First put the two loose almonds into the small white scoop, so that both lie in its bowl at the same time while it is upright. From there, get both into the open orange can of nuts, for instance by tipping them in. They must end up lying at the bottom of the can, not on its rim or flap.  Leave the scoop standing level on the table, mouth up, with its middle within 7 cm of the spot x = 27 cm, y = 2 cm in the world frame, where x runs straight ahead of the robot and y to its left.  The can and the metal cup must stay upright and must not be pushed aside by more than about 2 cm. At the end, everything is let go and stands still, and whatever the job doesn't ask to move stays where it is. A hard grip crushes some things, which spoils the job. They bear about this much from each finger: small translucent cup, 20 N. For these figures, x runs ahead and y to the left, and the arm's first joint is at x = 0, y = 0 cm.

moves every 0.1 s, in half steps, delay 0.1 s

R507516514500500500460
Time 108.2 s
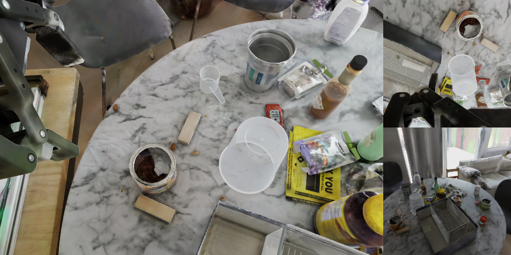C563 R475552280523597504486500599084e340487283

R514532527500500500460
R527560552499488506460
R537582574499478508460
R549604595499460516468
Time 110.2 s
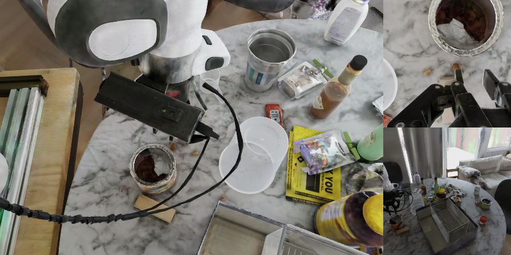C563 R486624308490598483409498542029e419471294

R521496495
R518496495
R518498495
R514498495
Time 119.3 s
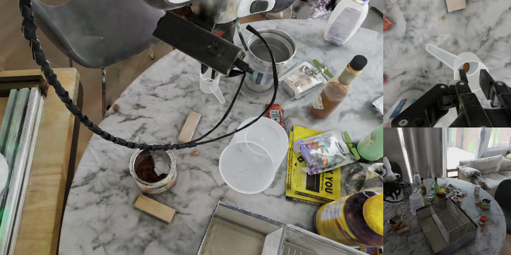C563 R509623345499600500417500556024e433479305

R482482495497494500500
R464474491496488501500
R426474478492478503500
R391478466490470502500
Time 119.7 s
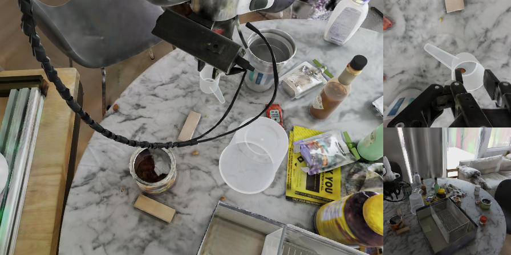C563 R507622346498600499415499553029e431478304

R356486454487462502500
R333490446484456501500
R327492445483456500500
R332492444484456499500
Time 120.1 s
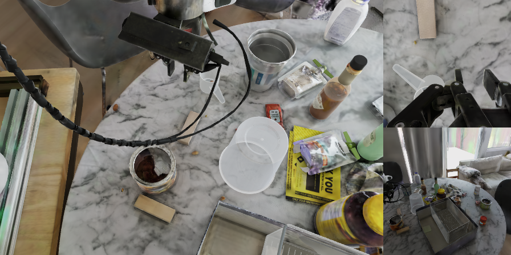C563 R489622341494600493407497538029e423473302

R350494449486460498500
R368496450489464495500
R393500458491468494500
R410504462493470493500
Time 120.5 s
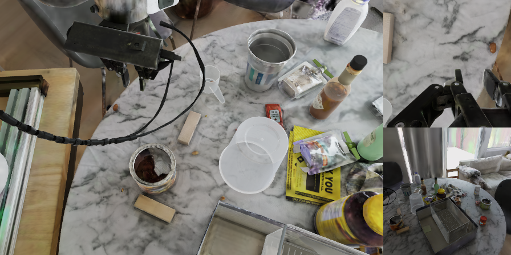C563 R467622335493598484402496520029e411469298

R440510473496476491500
R463516482499482491500
R482512491501488492500
R492508496501494492500
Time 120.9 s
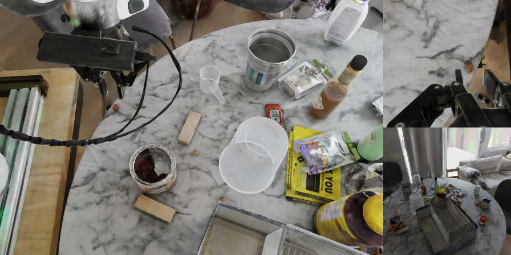C563 R457624331495598479400497509029e406468297

R498502501504496492500
R500502503504498492500
R500502503504498492500
R500502503504498492500
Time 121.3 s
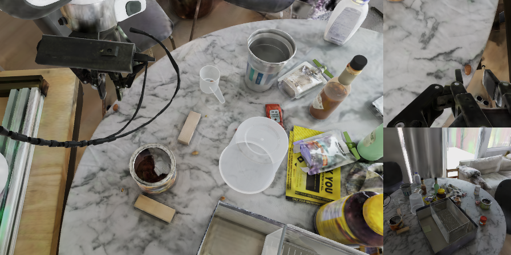C563 R457625330496598479400497507029e406468296

R498500501503500493500
hold
hold
hold
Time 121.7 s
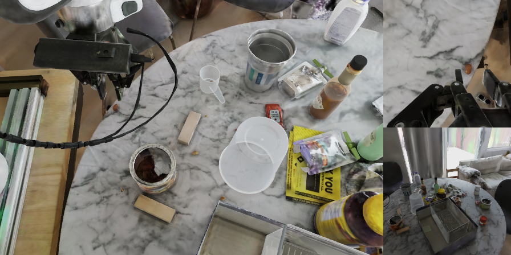C563 R457625330498598481400500507029e405468296

hold
hold
hold
hold
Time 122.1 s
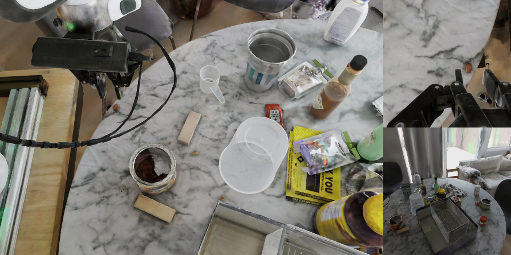C563 R457624331499598481400501507029e405468296

hold
R498514497
R497524495
R494536495
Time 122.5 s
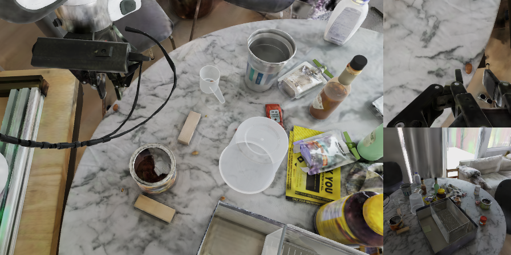C563 R457625330500598481400501507029e405468296

R494548495
R497552495
R499552496
R502546496
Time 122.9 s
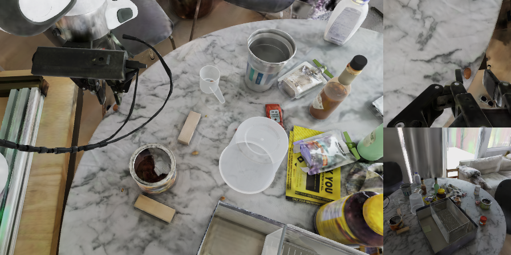C563 R455629329501598481400502506029e409469298

R503540498
R507532500
R509528503
R512520504
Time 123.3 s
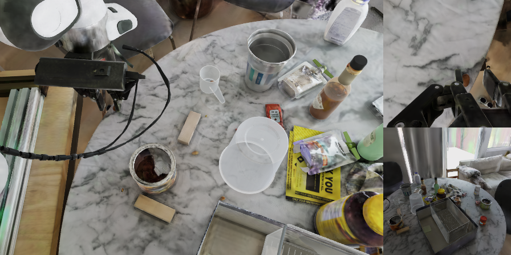C563 R454633328500598481400501506029e414470299

R513516505
R513514505
R513512505
R513512505
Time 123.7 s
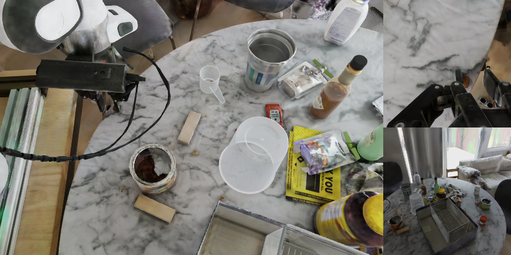C563 R454634328500598481400501507029e415471300

R513512505
R511512505
R506510505
R501506504
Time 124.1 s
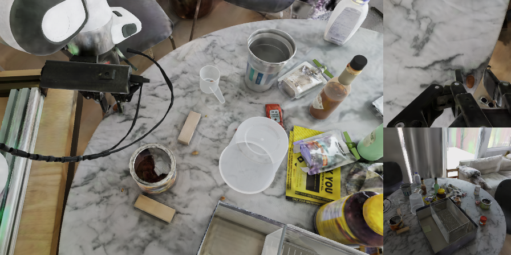C563 R456635328499598481400501507029e417471301

hold
hold
R498496501
R497496500
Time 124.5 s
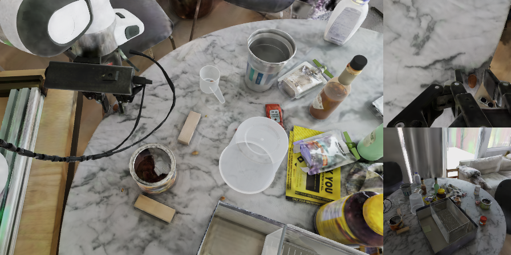C563 R456636329499598481400500507029e419472301

R499496498
R499496498
R499496498
R499496498
R499496498
R499496498
R499496498
R499496498
R499496498
R498498497
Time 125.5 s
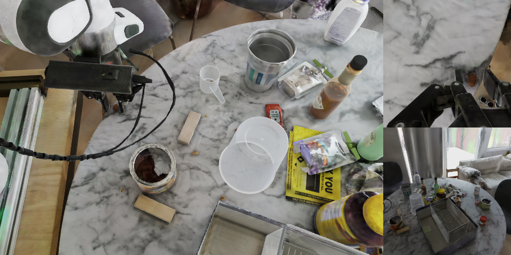C563 R456636329499598481400500507029e418472301

R498498497
R495500496
R497500495
R498500497
hold
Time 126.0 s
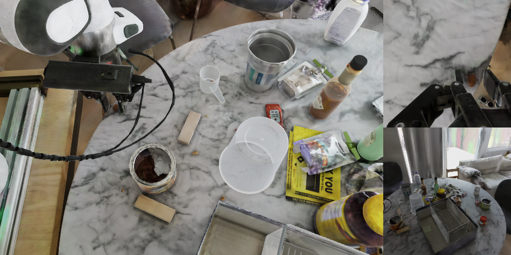C563 R456636329499598481400500507029e418472301

hold
hold
hold
R500502500
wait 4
R500502500500498500471
R500502500500498500471
R500502500500498500474
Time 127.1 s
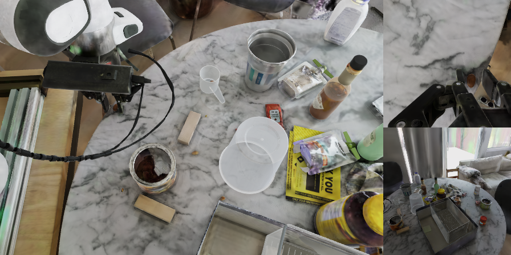C563 R456636329499598481400500507021e418472301

R500502500500498500484
R500502500500498500491
R500502500500500500491
R500502500500500500491
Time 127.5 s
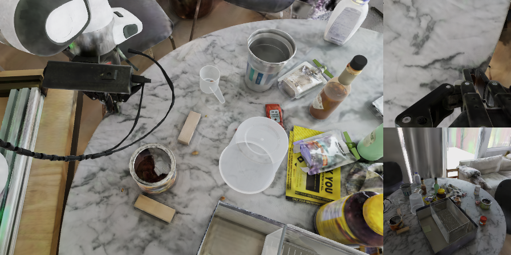C563 R456636329499598481400500506009e418472301

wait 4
R503482505
R508462509
R536442521503510500491
R564426529507518500491
R601426540512528499491
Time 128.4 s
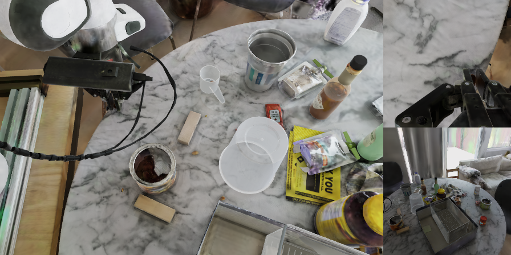C563 R458633330498598482401500511009e416471300

R623434544513532498491
R633450541514536500491
R637466539514538500491
R628480537514534502491
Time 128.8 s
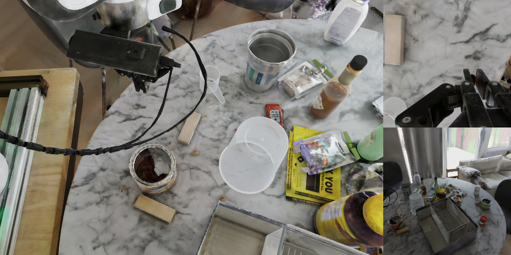C563 R476622335500599489404503528009e414470298

R620490539512530504491
R608498539511526505491
R601502540509524506491
R590506538508524504491
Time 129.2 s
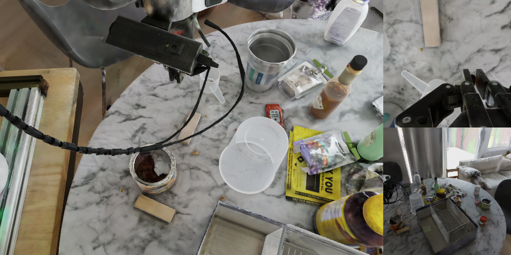C563 R493619339501600495410503543009e420472299

R581508536508522504491
R566516532508520504491
R555520530508516504491
R537526525506512505491
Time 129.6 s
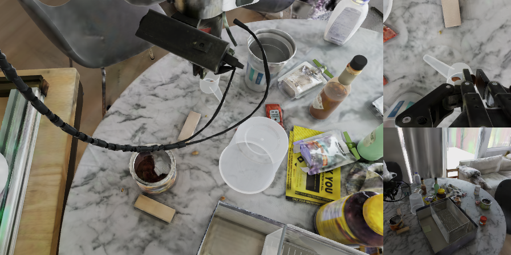C563 R505619342502600498414503552009e427475302

R524530520503508505491
R515524519503506505491
R510516518503504505491
R509508516
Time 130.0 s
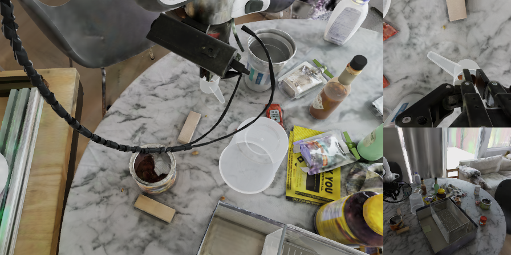C563 R507623343501600498416502554009e431478303

R509504516
R507502514
R506502515
R504502512
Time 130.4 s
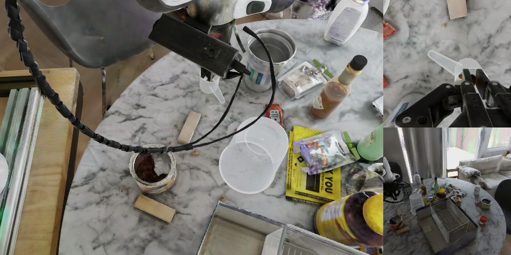C563 R508623343501600498417501555009e432478303

R501504509
R497502507
R496500505
R497498502
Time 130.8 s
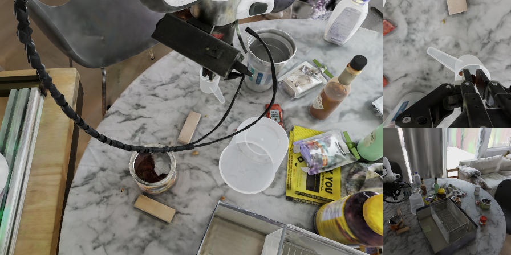C563 R509624344500600500417500556009e433479304

hold
hold
hold
hold
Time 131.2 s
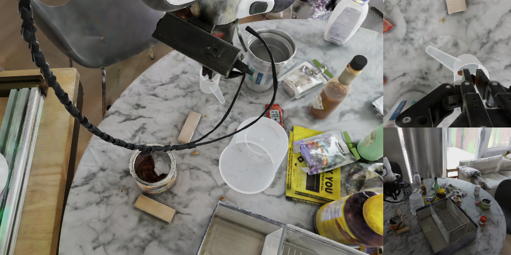C563 R509624345499600500417499555009e433479304

R499498498502500499540
R499498498502500499540
R499494498500500497540
R499492498499500498540
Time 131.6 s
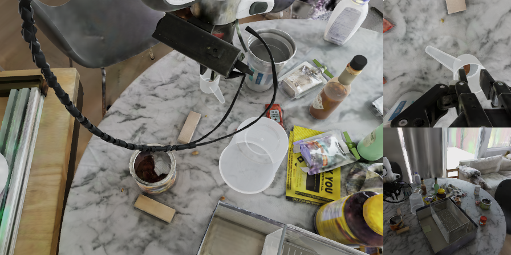C563 R509624345499600500417499555025e433479304

R499468498499500498540
R499444498499500498532
R497420500486490507522
R496404501471482515513
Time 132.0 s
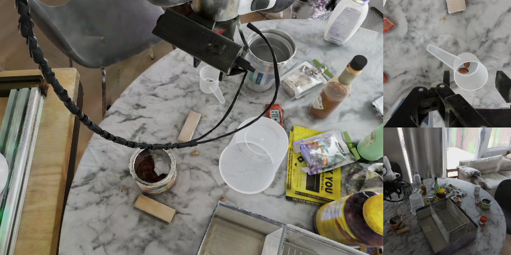C563 R509621345498600499417499555061e432478304

R500418503448468524500
R507438503430458529500
R515472504417454528500
R526502509411452526500
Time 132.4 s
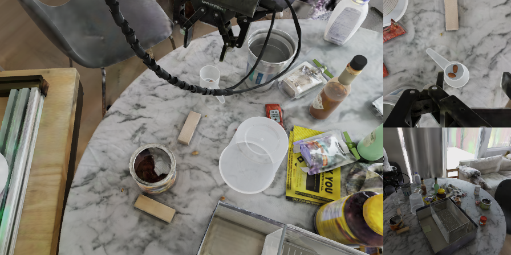C563 R505606345486595474408497539070e430479307

R535530512408454518500
R541544513406454512500
R542552512413458505500
R543552509421462499500
